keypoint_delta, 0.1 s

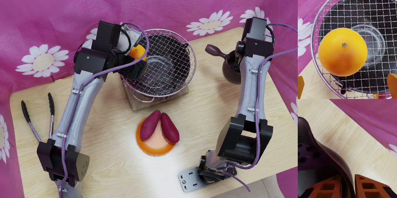R 347 880 450, 42 88 22, 79 -24 -56, 10. L -66 834 460, 33 82 48, 84 -1 -54, 93. Camera 1078, 0 93 36, 100 0 0

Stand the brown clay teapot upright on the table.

R505546507523494482504498490 L510516515498500508495497503
